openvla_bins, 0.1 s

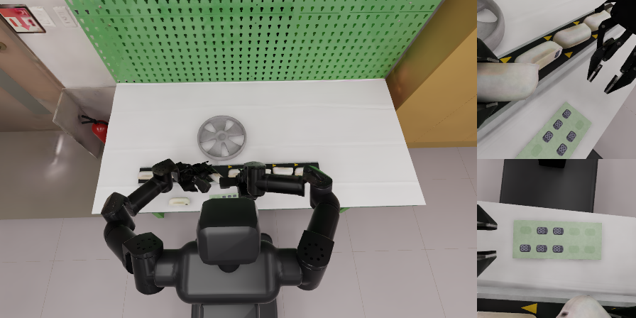R 12 168 1362, -15 42 90, -11 -91 40, 20. L -130 84 1382, 60 12 79, -51 82 26, 38. Camera 1427, 1 -40 -92

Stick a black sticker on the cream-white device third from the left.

135 132 134 130 137 126 48 128 125 131 111 108 112 0
